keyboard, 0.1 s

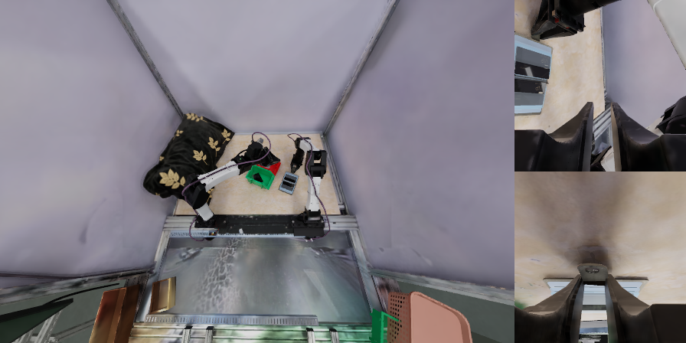R 240 958 540, -9 98 -19, 92 1 -40, 20. L 91 714 472, 75 44 50, 52 -85 -5, 16. Camera 972, -3 87 49, 100 4 0

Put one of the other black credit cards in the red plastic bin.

R> x4 L> x1
